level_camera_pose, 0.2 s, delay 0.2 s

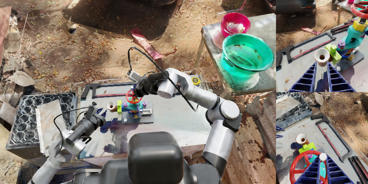R -45 883 459, -64 71 31, 44 0 90, 14. L -209 958 360, 39 50 78, 90 0 -45, 25. Camera 1204, -1 90 44, 100 2 0
R489721365436571531544500590014 L448740340539550578590500455025

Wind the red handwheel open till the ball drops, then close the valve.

R487720365437571531545500590008
